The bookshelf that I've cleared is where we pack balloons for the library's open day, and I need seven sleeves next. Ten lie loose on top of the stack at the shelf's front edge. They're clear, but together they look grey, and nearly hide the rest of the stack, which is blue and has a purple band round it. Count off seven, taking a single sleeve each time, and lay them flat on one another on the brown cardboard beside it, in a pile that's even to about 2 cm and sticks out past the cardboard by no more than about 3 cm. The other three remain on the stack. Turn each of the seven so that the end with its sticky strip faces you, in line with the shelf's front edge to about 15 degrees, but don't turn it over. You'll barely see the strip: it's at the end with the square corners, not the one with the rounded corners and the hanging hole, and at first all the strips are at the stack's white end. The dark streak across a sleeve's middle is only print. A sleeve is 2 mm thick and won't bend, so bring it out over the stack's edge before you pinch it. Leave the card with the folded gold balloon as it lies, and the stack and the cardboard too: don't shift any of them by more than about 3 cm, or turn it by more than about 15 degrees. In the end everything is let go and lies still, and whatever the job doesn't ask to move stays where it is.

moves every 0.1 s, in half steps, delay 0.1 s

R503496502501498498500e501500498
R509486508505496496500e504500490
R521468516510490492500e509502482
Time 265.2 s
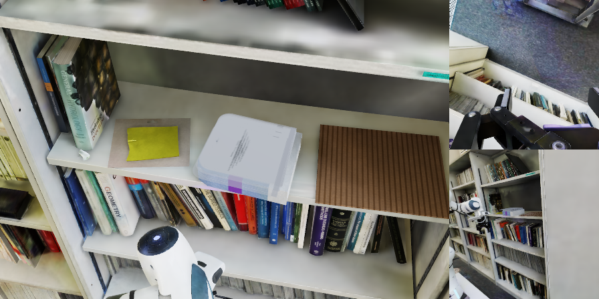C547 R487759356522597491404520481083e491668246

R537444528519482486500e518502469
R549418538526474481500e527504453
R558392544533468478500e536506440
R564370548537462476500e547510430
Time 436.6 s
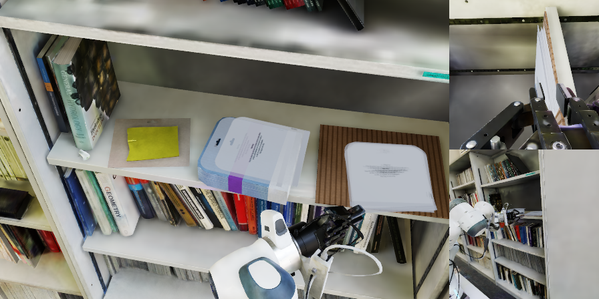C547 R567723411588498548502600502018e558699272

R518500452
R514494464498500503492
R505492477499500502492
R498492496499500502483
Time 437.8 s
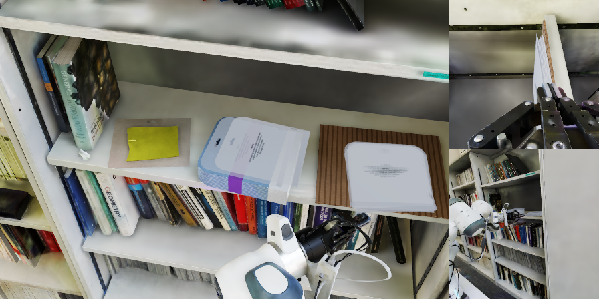C547 R570723409588499548501600500000e558697269

R505494534
R503496533
R503496528
R502498523
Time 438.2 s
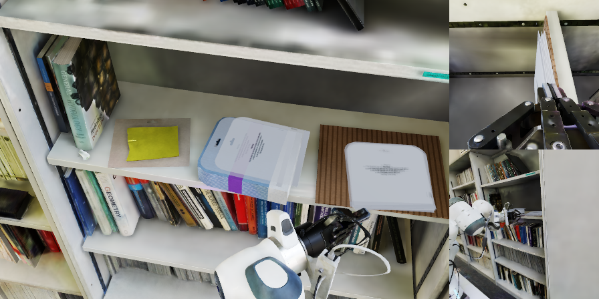C547 R570722411588499548501600501000e557697270

R503498518
R502498515
R502498515
R502498515
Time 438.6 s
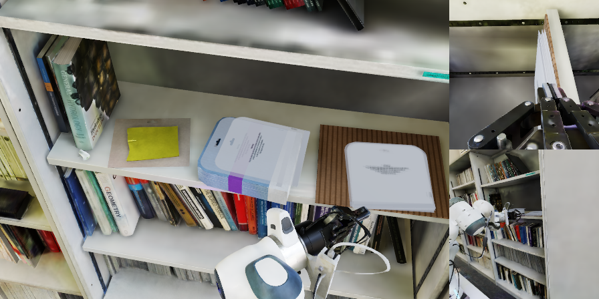C547 R570722412588499548501600501000e557697271

R503500514
R501500510
R501502506
hold
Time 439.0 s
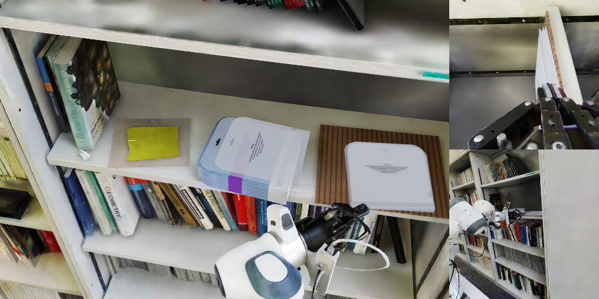C547 R570722414588499547501600501000e556697273

hold
R501504498
R501504498
hold
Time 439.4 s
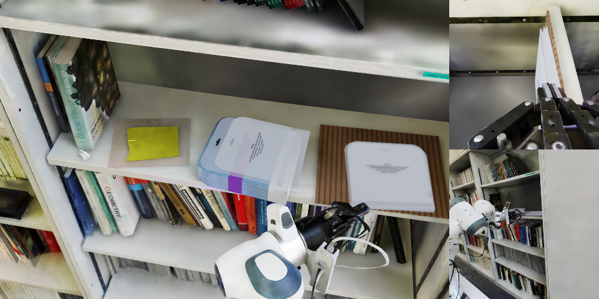C547 R570722414588499547501600500000e556697273

hold
hold
hold
hold
hold
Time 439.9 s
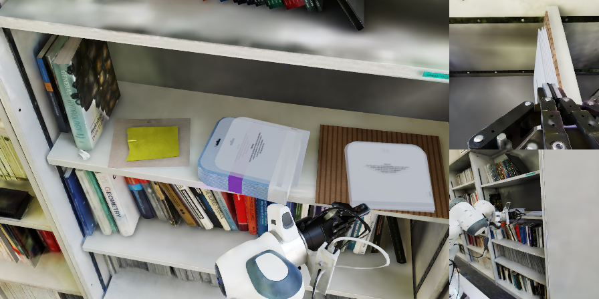C547 R571722414588500547500600500000e557698273

hold
R498496499
R498496499
R497496482500498500514
R495496466500498500506
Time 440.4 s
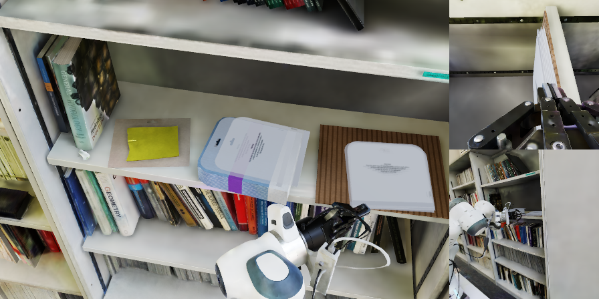C547 R571723414588500547500600500001e557698273

R486494439500500500505
R479494418
R461492423498486503500
R445488437497470505500
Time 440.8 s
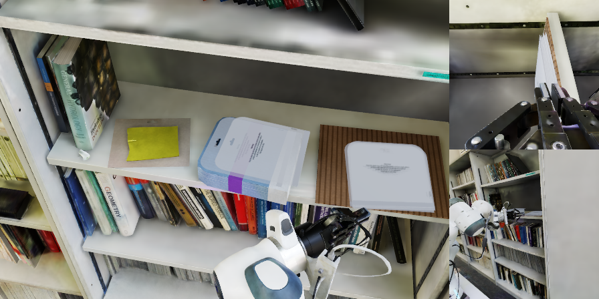C547 R569721408588500548500600500006e558698267

R439484461495458508500
R441484477494450510500
R446482496491448511500
R446480511491448511500
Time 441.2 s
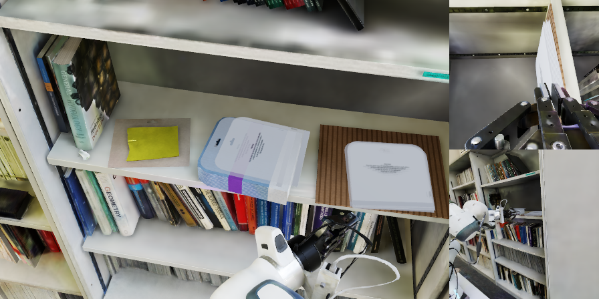C547 R560717404577504564497600497006e561699254

R449480524489448510493
R449480536489446510493
R454482546489446510494
R460482552489446510500
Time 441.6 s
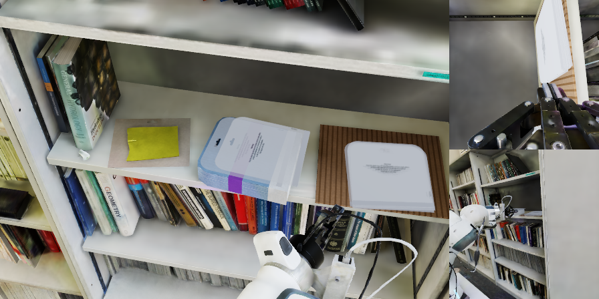C547 R552712407557510582495600492000e566706247

R466488557487448509500
R467496562486446508500
R470502566486446508500
R469504568487446506500
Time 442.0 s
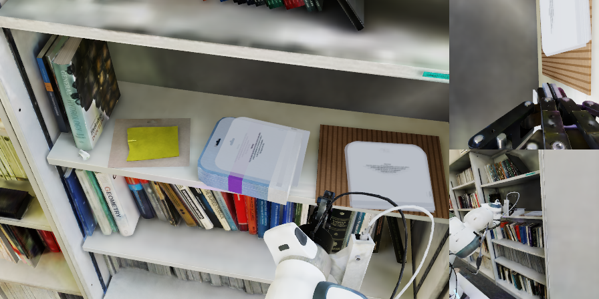C547 R548708413534516593495599485000e569713247

R473506566485446505500
R475506562486446503500
R479506555487446501500
R483506549490448501500
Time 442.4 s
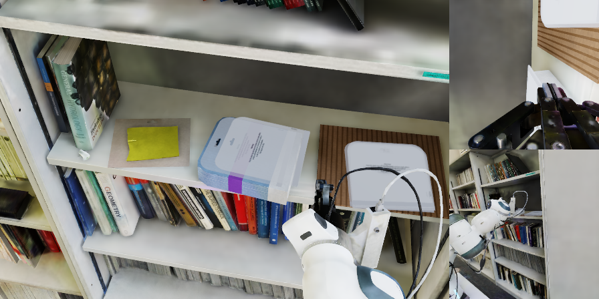C547 R545709421507524597498597476000e571716253

R488510552493464500500
R489512555498480499500
R485512545500490500500
R484514544500494500500
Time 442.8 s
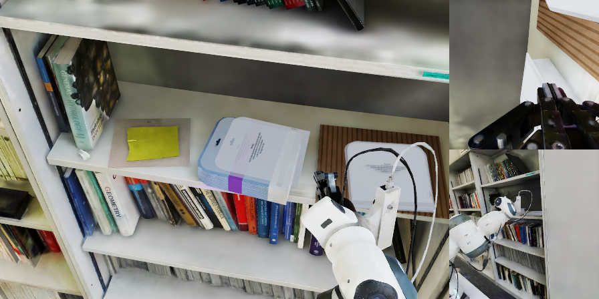C547 R545710427490527596503596473000e572718259

R487512539
R492510535
R494508532
R493508529
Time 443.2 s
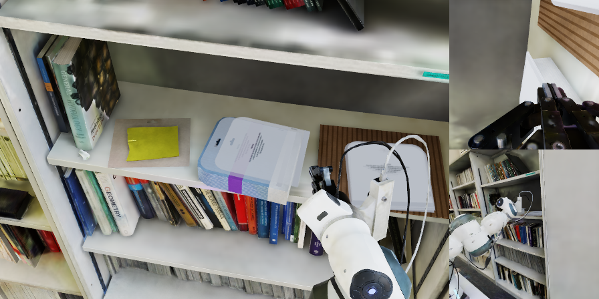C547 R543711431489528595504596473000e571719264

R494508527
R493510526
R493508526
R494506520
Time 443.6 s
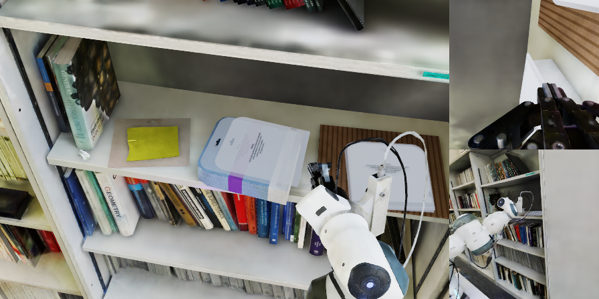C547 R543712434489528595503596472000e571719267

R495504516
R495504511
R495504508
R496504507
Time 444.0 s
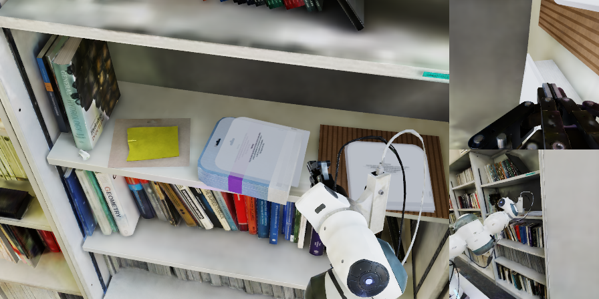C547 R543712436489528595503596472000e571720268

R496504507
R497502505
hold
hold
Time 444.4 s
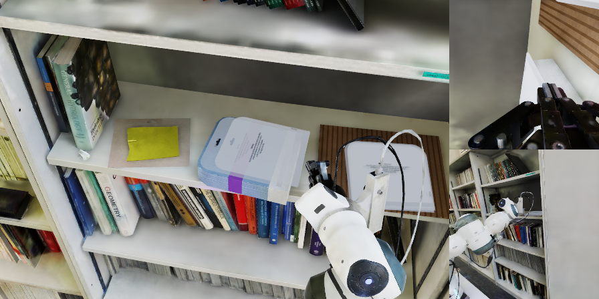C547 R542713436488527595503596473000e571720269

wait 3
R487500501
R476500504
R468500506
R468500506
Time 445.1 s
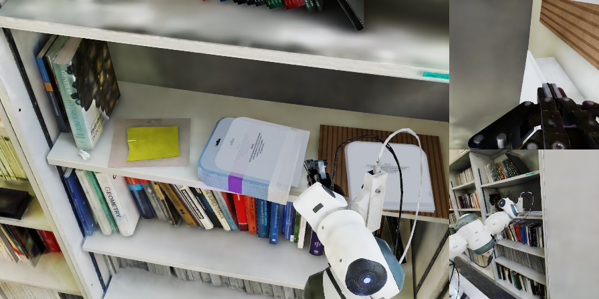C547 R541712437487527595504596473000e571720270

R472500503
R477502502
R483502501498504503500
R483502501498504503500
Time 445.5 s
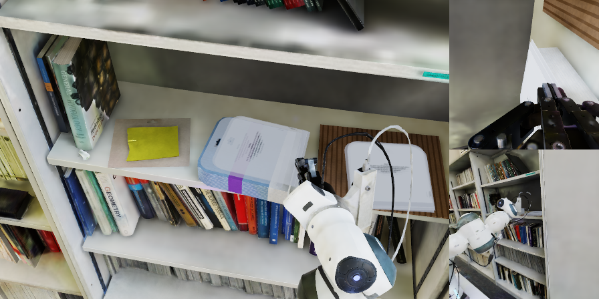C547 R536712438486527595505596474000e570719272

R484504499498504503500
R487504499498506503500
R492504497498506503500
R497504498498506503500
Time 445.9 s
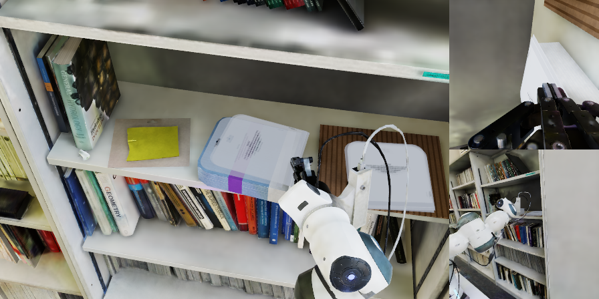C547 R534712438486526595504596474000e569718272

R499504497496506502500
R500504496
R500506496
R500506496
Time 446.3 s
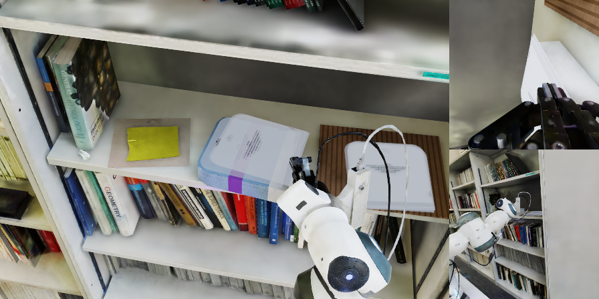C547 R533712439487526596504597474000e569718273

R502506497
R502506497
R502504497
R502504494
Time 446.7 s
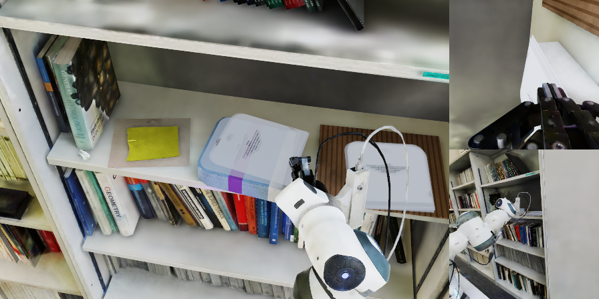C547 R533712439488527595503596473000e569717273

R502502494
R500502496
hold
hold
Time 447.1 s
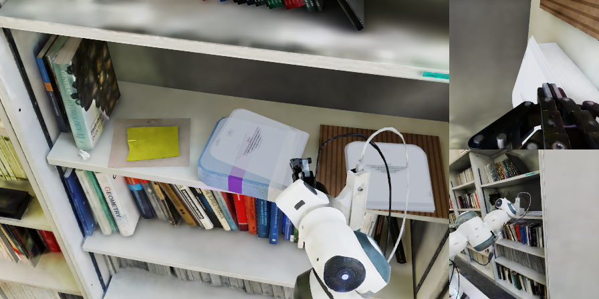C547 R534713438489528595503596472000e569717272

hold
hold
hold
hold
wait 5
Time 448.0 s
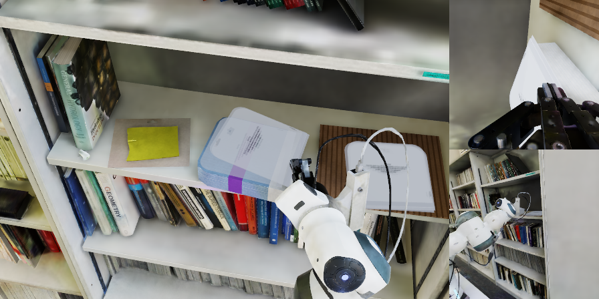C547 R534713438489528595503596472000e569717272

hold
hold
hold
hold
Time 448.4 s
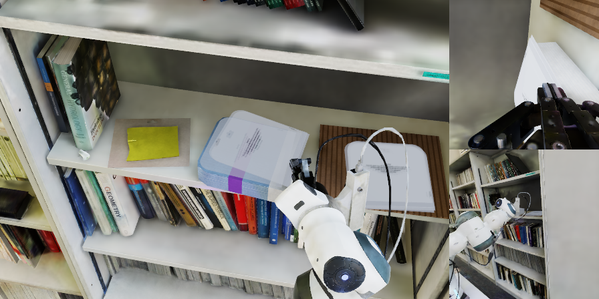C547 R534713438489528595503596472000e569717272

hold
hold
R525498497
R551496494
R567498517496498500500
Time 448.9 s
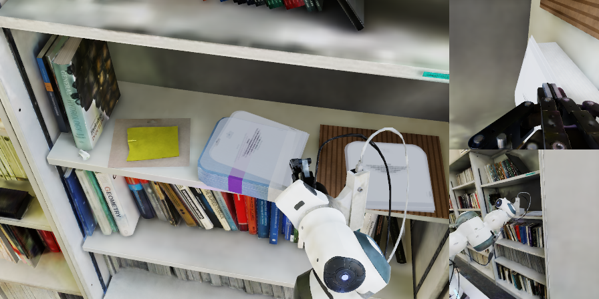C547 R534712438489528595503596472000e569717272

R577500542489498498500
R558502544491496499500
R539508565489496498500
R524512577488494500500
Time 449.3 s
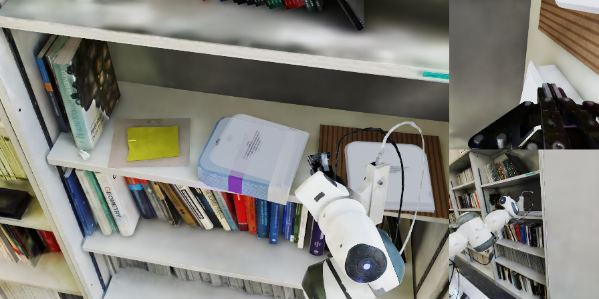C547 R544712440491532594502595468000e569718273

R522514578488494500500
R515514573491494499500
R509514565496496500500
R499514549
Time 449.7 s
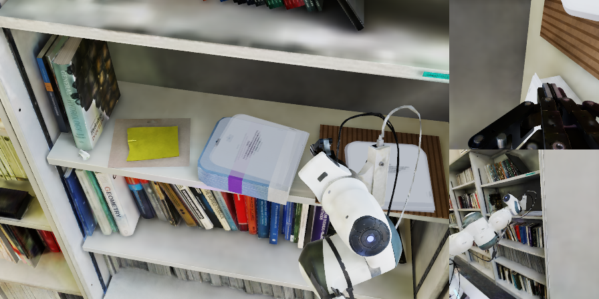C547 R546712449490537592503593463000e567720281

R491512537
R492510523
R492508516
R493508515
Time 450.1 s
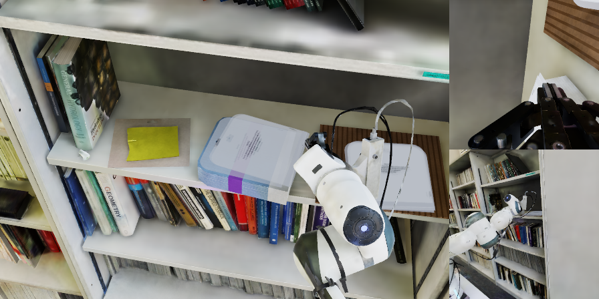C547 R543713453489537592503593463000e565721286

R491508513
R492508512
R491508513
R491508511
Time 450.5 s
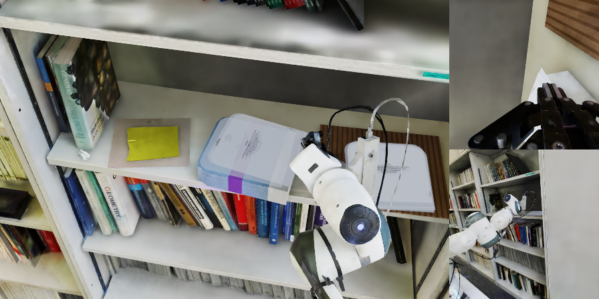C547 R541713454488537592503593463000e565721287

R495508511
R499508509
R505508508
R507508507
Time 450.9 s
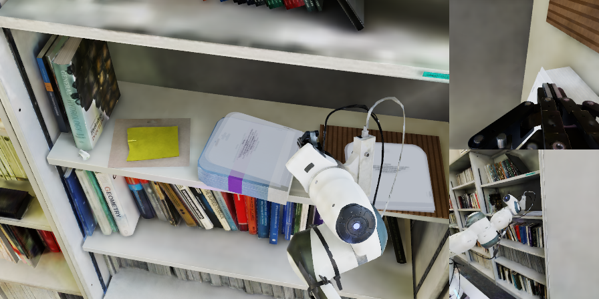C547 R539713454488537592503593463000e565721287

R507508507
R507508507
R507506507
R506504506
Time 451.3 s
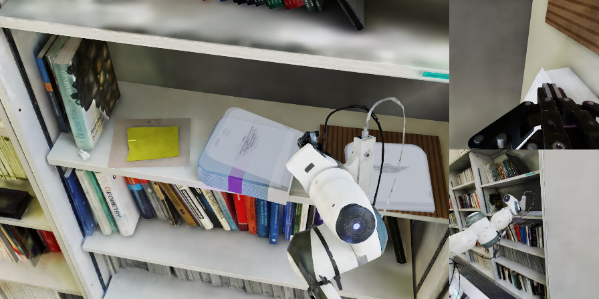C547 R540714454488537592503593463000e564721287

R503504507
R500502504
hold
hold
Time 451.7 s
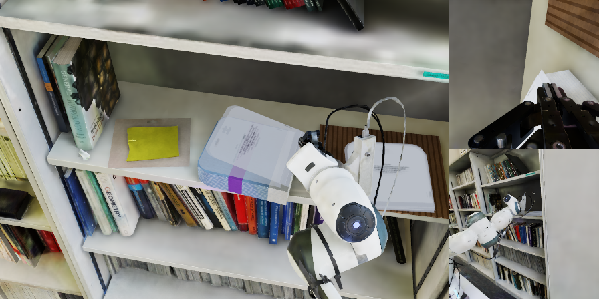C547 R540714455488537592503593463000e564721288

hold
hold
hold
hold
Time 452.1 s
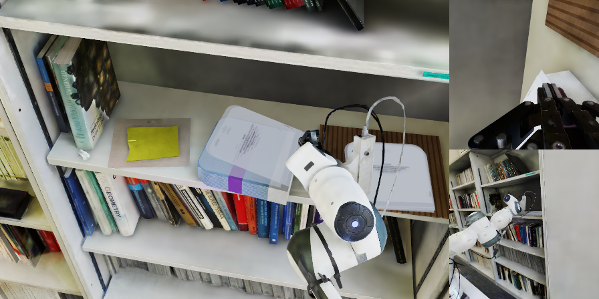C547 R540714455489538592504593463000e564720288

hold
R501500498
R499498497
R499496497
R499496497
R501494498
R501492498
R504488498
R505486496
R512478493
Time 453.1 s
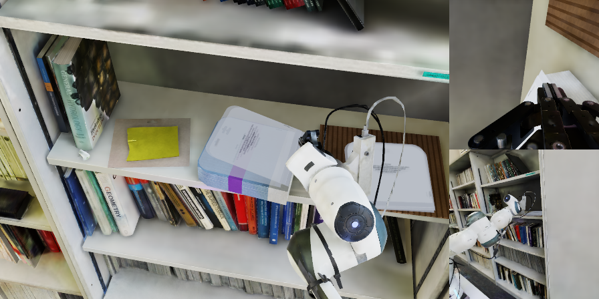C547 R540714455489537592504593463000e564720288

R516472486
R520462461
R524454432
R517462433
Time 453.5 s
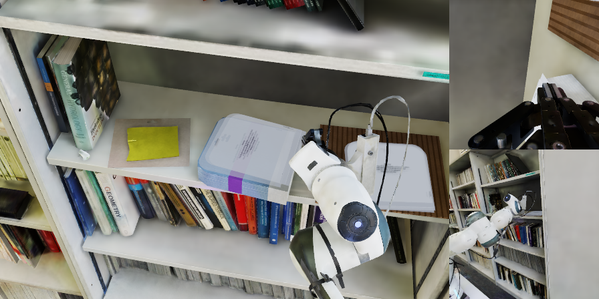C547 R543711455490536593503593464000e564720287

R510470414497496498525
R501476401497494498525
R493476391496494500523
R492474381496494500540
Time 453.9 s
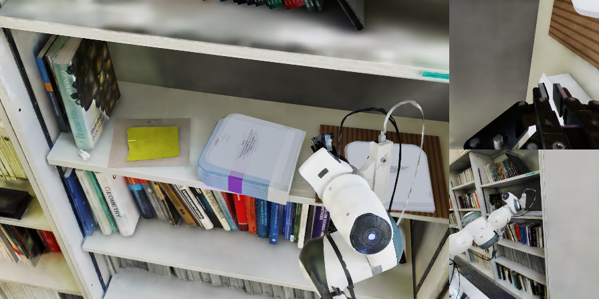C547 R546707446490535593503594465014e567718278

R491474376496496500540
R489476379496496500540
R486478387496496502540
R485480400496496502540
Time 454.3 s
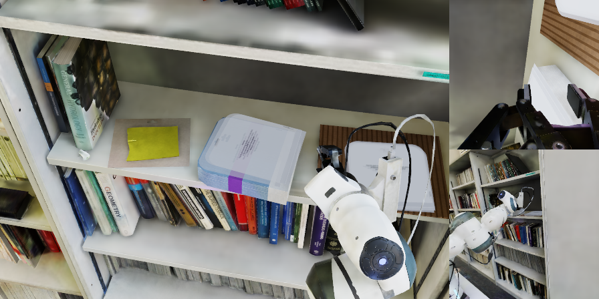C547 R547705432491536593504593464047e570717266

R485482412498496503532
R486482425499494502523
R486480436501494503515
R486478444501494503507e508516453
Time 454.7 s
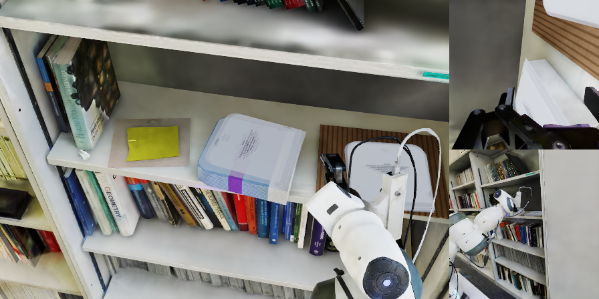C547 R547705423491538592504593462080e571716256

R487478449502494504500e508518458
R489476450502494504500
R490474453502494504500
R490472453502494504500
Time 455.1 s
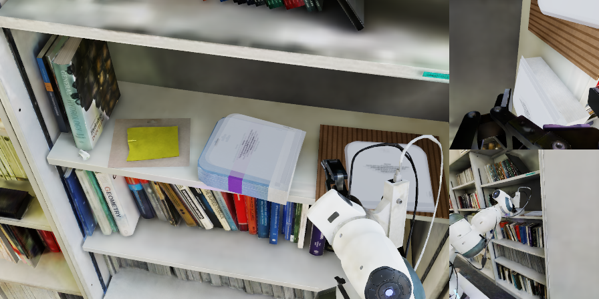C547 R546705419491538592504592462083e571715253

R490472456503494502500
R490474460503494502500
R489474465502494501500
R489474469503494502500
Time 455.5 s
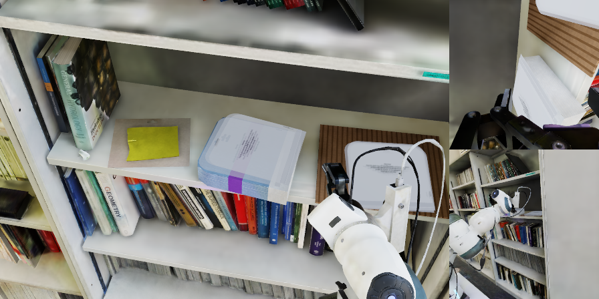C547 R546705416491538592504592462083e571716250

R489474472503494502500
R491474473502494501500
R491474473502494501500
R494478475
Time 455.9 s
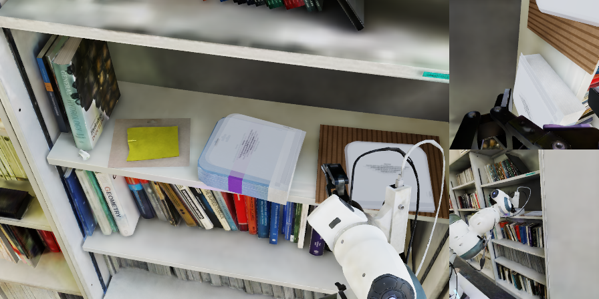C547 R546704415490538592503593462083e571716250

R497486482
R498496492
hold
R498504503
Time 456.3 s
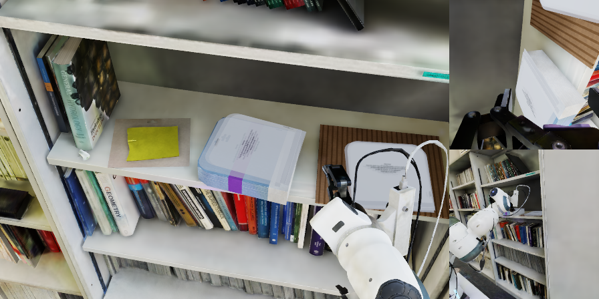C547 R545701412489537592504593463083e572718247

R498502506
R498500506
R498500506
R500500507
